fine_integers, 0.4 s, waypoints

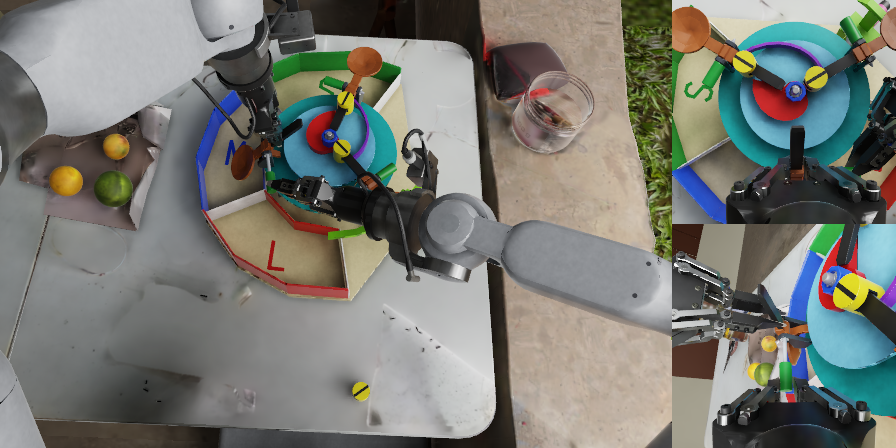R 482 78 131, 37 84 -40, 9 -46 -88, 13. L 551 77 150, 2 -12 -99, -98 -20 0, 14. Camera 122 -27 896, 37 1 -93, 4 -100 0
48235,7836,13091,-20034,1425,-4383,1338,55106,7691,14973,23640,-19388,1491,1393

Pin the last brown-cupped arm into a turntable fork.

49227,8075,13091,-20026,1414,-4340,0,55156,7704,14892,23621,-19402,1483,0
